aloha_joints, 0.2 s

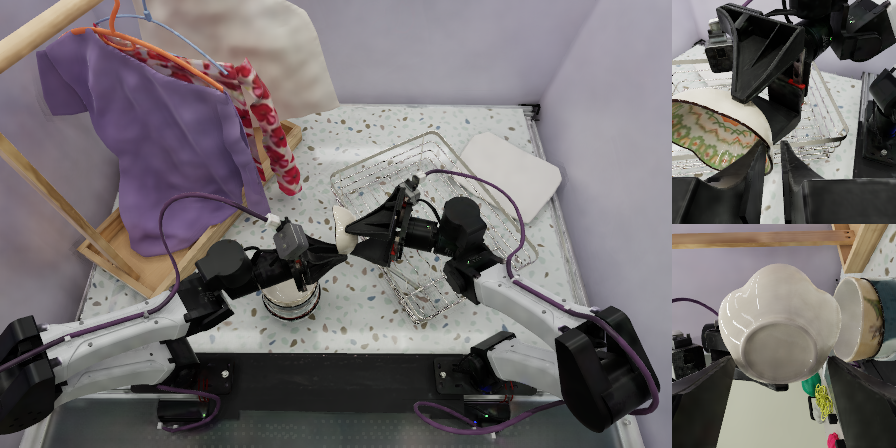R joints 27 66 26 35 -47 87, 201 -32 245, 27 96 -6, -2 -5 -100, 79. L joints -55 55 25 33 13 -2, 166 -9 254, 36 -93 5, -93 -36 2, 13. Camera -164 0 952, 48 0 -87, 0 -100 0
[-0.967, 0.952, 0.436, 0.568, 0.228, -0.029, 0.15, 0.473, 1.143, 0.454, 0.611, -0.816, 1.511, 0.91]

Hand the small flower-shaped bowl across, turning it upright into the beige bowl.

[-0.972, 0.952, 0.407, 0.598, 0.196, -0.049, 0.00, 0.471, 1.139, 0.454, 0.602, -0.819, 1.512, 0.79]
